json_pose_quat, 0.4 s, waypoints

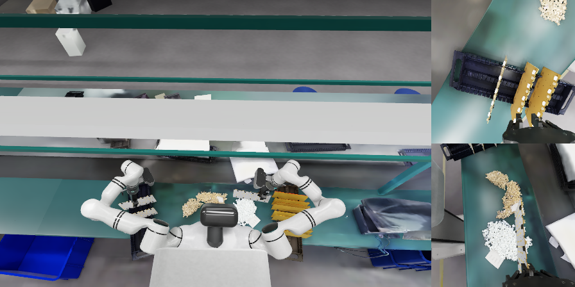R 265 -230 249, 3 24 -97, 99 -14 -1, 7. L 206 458 217, -16 24 -96, -83 -56 0, 24. Camera -167 -16 1355, 56 3 -82, 4 -100 -1
{"right": {"position": [0.265, -0.230, 0.249], "rotation": [0.084, -0.750, -0.650, -0.089], "gripper": 0.007}, "left": {"position": [0.206, 0.458, 0.217], "rotation": [0.067, -0.874, 0.463, 0.128], "gripper": 0.024}}

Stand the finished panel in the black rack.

{"right": {"position": [0.259, -0.161, 0.250], "rotation": [0.081, -0.750, -0.650, -0.092], "gripper": 0.000}, "left": {"position": [0.166, 0.419, 0.261], "rotation": [0.039, -0.948, 0.289, 0.129], "gripper": 0.028}}
